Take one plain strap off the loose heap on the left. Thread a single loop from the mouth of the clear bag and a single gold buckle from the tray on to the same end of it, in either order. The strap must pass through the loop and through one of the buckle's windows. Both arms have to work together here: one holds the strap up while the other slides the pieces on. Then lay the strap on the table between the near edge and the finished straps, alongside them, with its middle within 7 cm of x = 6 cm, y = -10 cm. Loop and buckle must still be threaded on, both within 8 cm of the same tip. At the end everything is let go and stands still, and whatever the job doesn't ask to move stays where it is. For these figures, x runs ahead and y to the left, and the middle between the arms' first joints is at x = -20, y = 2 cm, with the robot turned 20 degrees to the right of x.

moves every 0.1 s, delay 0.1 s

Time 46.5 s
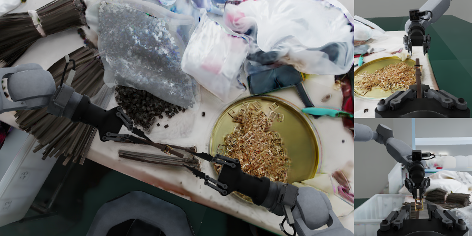C576 R509668267409501541541501591032e596620162 L486674277585537463461500408008e354594274

R532492484498507496500e494484458
R520495488499505498500
R520496488499505497500 L505504488500498501493
R525494485498506496500 L510508476501496502493
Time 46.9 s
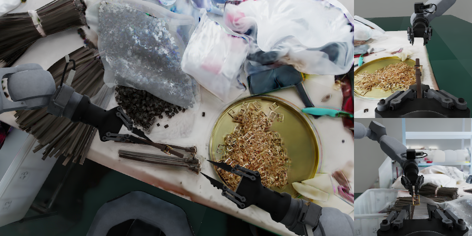C576 R519666262413506548548501587032e594614149 L487675277586538465462501407008e354594274

R531493483497508495500 L511509465500497502493
R520493489499505497500 L507505474
R520494488499505498500 L508510478499498502493
R526493485498507497500 L512516479500496503493
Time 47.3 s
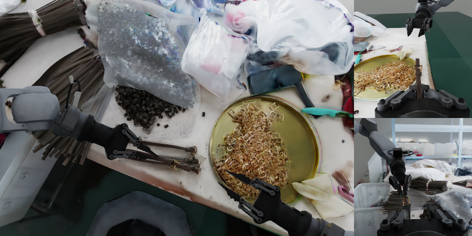C576 R529664256418512555556501583032e590607138 L491678268586541471467501405008e354595274

R532493483498508495500 L514518471500497503493
R519494489499505497500 L509512479
R507496497 L510517484499499501493
R500498500 L516526490
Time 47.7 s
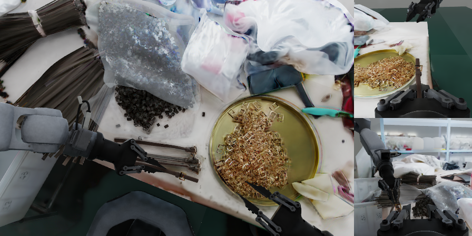C576 R538662252423517561562500578032e586602130 L496684261587543475472500404008e360597279

L516530486500499501493
L516531490
L517531491499499501493
L516531495
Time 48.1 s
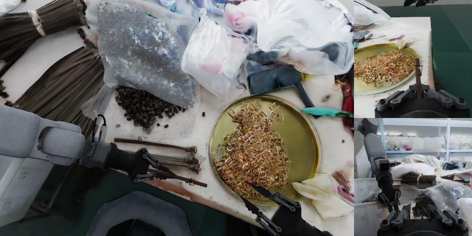C576 R538662252423517561562500578032e586602130 L503697257586544476473500404008e371603287

L515530495
L514529496500499501493
L509518497
L507514496
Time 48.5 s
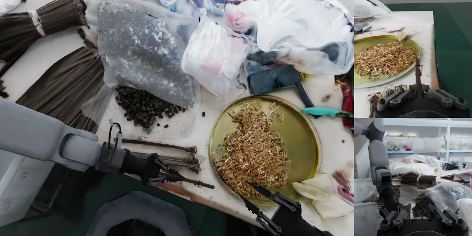C576 R538662252423517561562500578032e586602130 L508707256586545477474499403008e381610293

L507516498
L506516497e521506507
L504509499e517499506
L502508499
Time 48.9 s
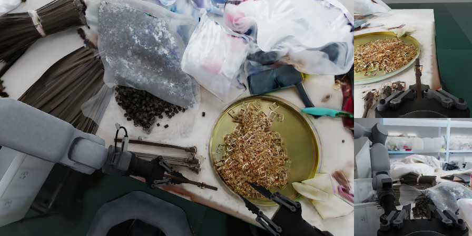C576 R538662252423517561562500578032e586602130 L511712255586545477475499403008e386613294

L503507500
L503508499
L503506499e515499504
L503506499e516497505
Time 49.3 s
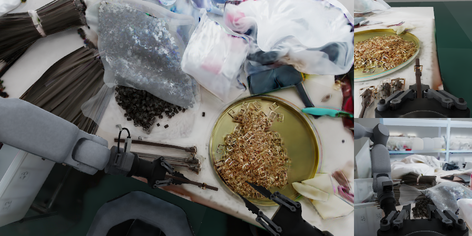C576 R538662252423517561562500578032e586602130 L512715255586545477475499403008e390614295

L502506499
L502506500
L502505499
L501503499e509498502
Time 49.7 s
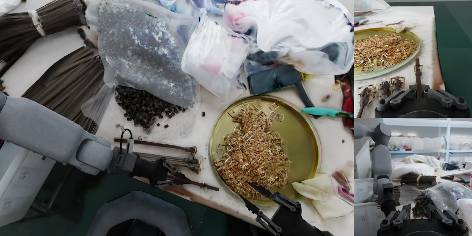C576 R538662252423517561562500578032e586602130 L513717255586545477474500403008e394614296

Le508496502
hold
hold
hold
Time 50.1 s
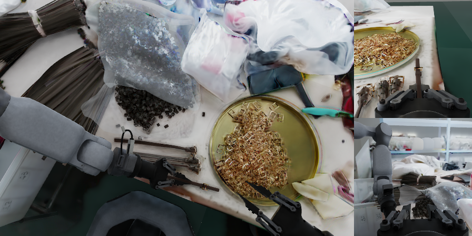C576 R538662252423517561562500578032e586602130 L513717254586545477474499403008e396614297

hold
L500500500500500500519
L500500500500500500519
L500500500500500500516
L500500500500500500505
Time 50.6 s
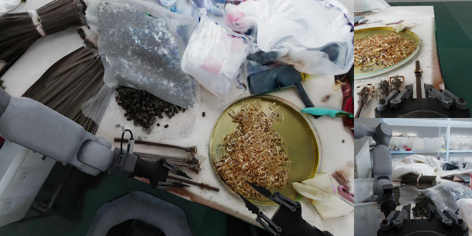C576 R538662252423517561562500578032e586602130 L513717254586545477474499403025e395613297

hold
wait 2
L490481505
L480462509
L473459519500496498500
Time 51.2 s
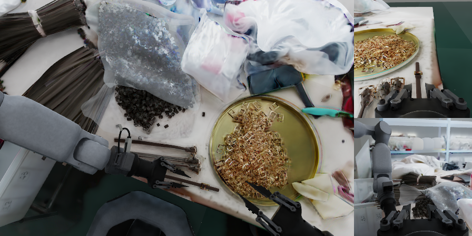C576 R538662252423517561562500578032e586602130 L509710257586545477474499403026e389608295

L469465524500493496500
L465470527499492496500
L466470528499492496500
L467471529500492496500e443490462
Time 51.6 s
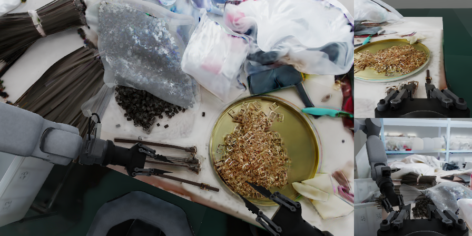C576 R538662252423517561562500578032e586602130 L496697267590540486485500401026e369599285

L467471529500492496500e443495455
L480482518500495498500
L494494506
hold
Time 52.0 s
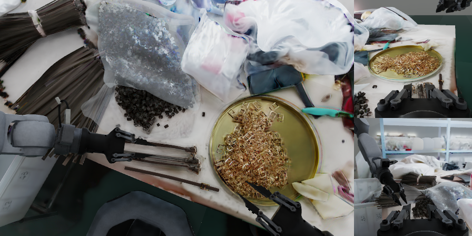C576 R538662252423517561562500578032e586602130 L487689275593537492491500400026e354597274

hold
hold
hold
hold
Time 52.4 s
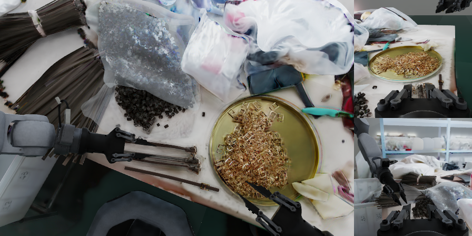C576 R538662252423517561562500578032e586602130 L487690275593537492491500400026e354597274

hold
hold
hold
hold
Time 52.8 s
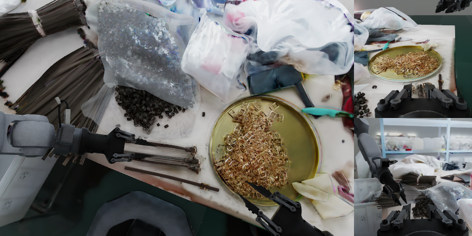C576 R538662252423517561562500578032e586602130 L487690275593537492491500400026e354597274

hold
hold
hold
hold
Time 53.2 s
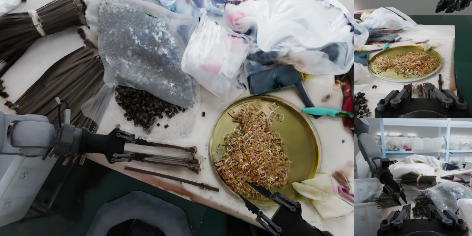C576 R538662252423517561562500578032e586602130 L487690275593537492491500400026e354597274

done
